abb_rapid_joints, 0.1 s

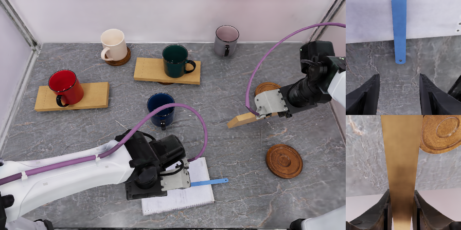R joints -4 95 76 -55 -2 -109, 369 -353 127, 25 2 -97, 93 28 25, 16. L joints -58 97 62 -57 0 26, 147 100 55, 0 1 -100, -99 -11 0, 36. Camera 1 -5 718, 49 0 -87, 0 -100 -1
T_ROB_R: MoveAbsJ [-3.8,95.0,75.6,-55.2,-2.0,-109.3], vmax, fine, tool0;
T_ROB_R: g_MoveTo 16.1;
T_ROB_L: MoveAbsJ [-57.6,96.7,61.9,-56.8,0.4,25.5], vmax, fine, tool0;
T_ROB_L: g_MoveTo 35.8;

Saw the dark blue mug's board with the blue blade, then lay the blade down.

T_ROB_R: MoveAbsJ [-9.0,82.2,59.2,-23.2,-7.2,-104.0], vmax, fine, tool0;
T_ROB_R: g_MoveTo 0.0;
T_ROB_L: MoveAbsJ [-57.8,96.1,62.5,-58.4,0.1,24.7], vmax, fine, tool0;
T_ROB_L: g_MoveTo 36.4;
